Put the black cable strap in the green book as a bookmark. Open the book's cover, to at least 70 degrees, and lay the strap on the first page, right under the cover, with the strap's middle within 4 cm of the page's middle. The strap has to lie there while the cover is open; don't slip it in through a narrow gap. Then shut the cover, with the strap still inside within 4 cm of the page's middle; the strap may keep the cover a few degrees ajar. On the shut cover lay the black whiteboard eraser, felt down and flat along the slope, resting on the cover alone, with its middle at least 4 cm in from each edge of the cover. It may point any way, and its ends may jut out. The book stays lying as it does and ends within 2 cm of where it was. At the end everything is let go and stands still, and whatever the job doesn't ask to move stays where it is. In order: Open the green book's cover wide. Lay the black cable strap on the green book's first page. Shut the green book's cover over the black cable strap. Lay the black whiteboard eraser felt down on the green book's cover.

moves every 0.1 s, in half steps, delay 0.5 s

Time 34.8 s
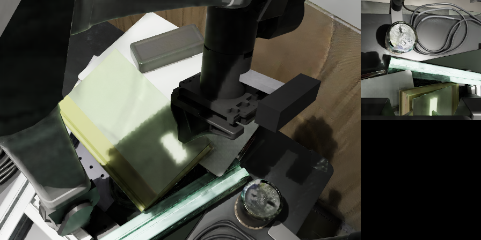C563 R504622306495588454432463436031

hold
hold
hold
hold
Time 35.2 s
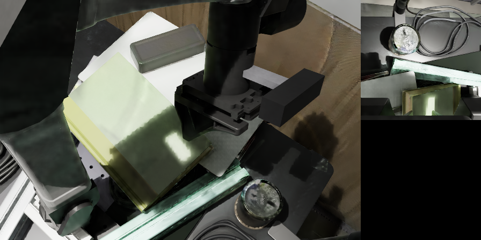C563 R506622307497588453432463436031

hold
R511484515508486503500
R523466530513472507500
R520464546517460510540
R503472554518452516540
R477492558518450520531
R466504563518448522509
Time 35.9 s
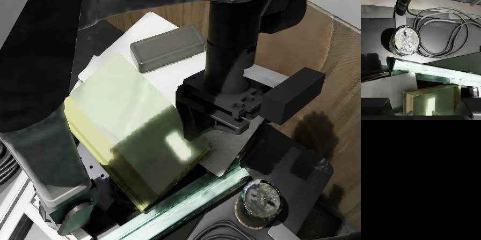C563 R506621307497588453432464436031

R464508568520450522500
R469510573522450520500
R475512575524450518500
R475512577524450516500
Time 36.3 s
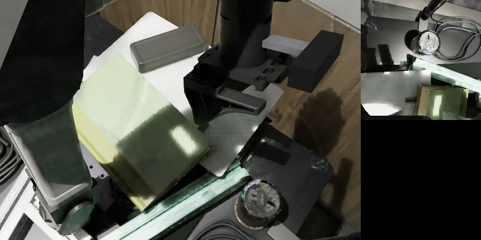C563 R511616315505591460445469423069

R473512577524450516500
R473510579524450516500
R475510579524450518500
R475510577524450518500
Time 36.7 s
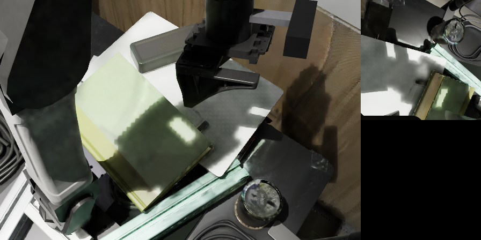C563 R506617324506594468469471410074

R481508554517464512500
R480506548517466512500
R482504544515468513500
R484504548515468513500
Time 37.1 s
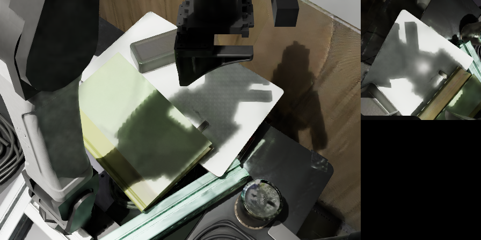C563 R502619335506597478494479403074

R485506535513476509500
R487506529511478509500
R486504525511480509500
R488504525509480509500
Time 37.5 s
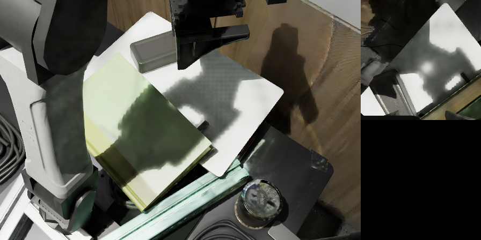C563 R500620344505599486513486402074

R488504525509482507500
R488502525509484507500
R488502523509484507500
R488502525509484507500
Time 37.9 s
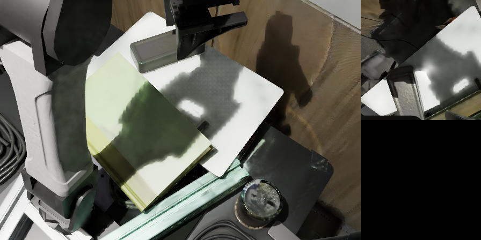C563 R499621349503600492524491403074

R490502519507486507500
R493502513507490505500
R495502507505494506500
R494502505504496504500
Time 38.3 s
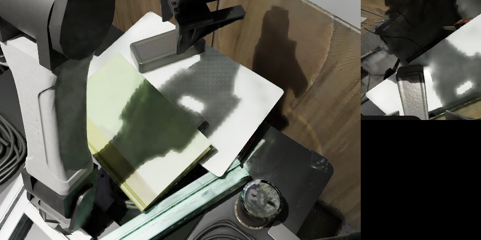C563 R497621352501600494531494405074

R494502503502496504500
R494502503502496504500
R494502503
R496502500
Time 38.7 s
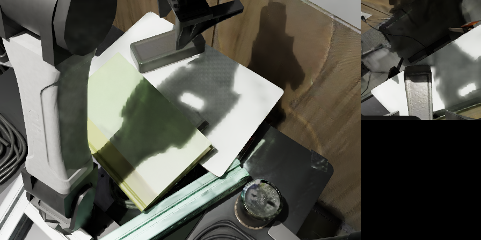C563 R497622354501600496536496407074

hold
hold
hold
hold
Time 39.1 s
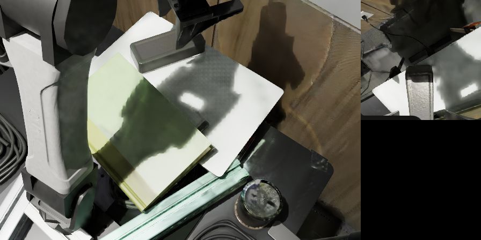C563 R497622355500600497537498407074

R498522498500498500500
R498538498
R498548498500496502500
R500532502
